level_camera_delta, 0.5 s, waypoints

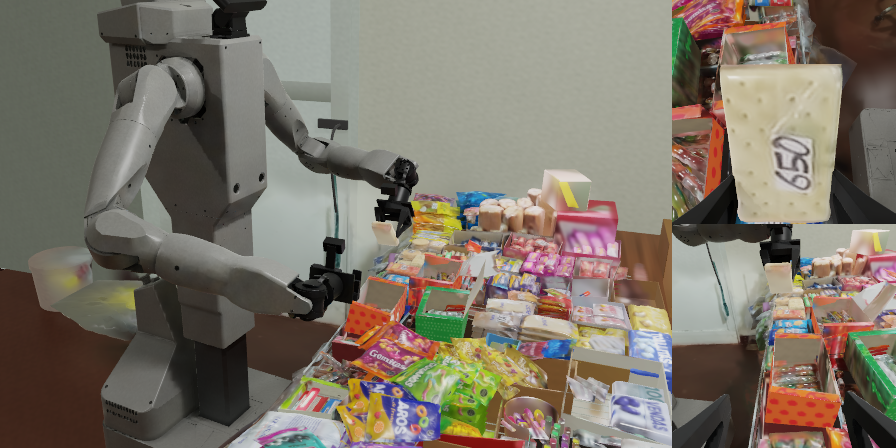R 19 651 1441, 34 15 93, 94 3 -35, 69. L 145 691 1818, -30 60 -74, -92 3 40, 53. Base. Camera 933, 0 34 94, 100 0 0

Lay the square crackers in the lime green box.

R541461594543502480499 L456469334440495526495 B500500500
